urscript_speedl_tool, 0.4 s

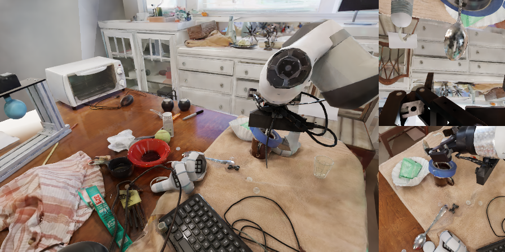R 261 293 621, 28 54 79, -95 1 33, 87. Camera 513, -2 53 85, 100 3 0

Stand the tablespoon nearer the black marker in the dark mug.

speedl(in_tool([0.001, 0.000, -0.001, 0.00, -0.01, -0.01]), a=5)
rq_move(0)
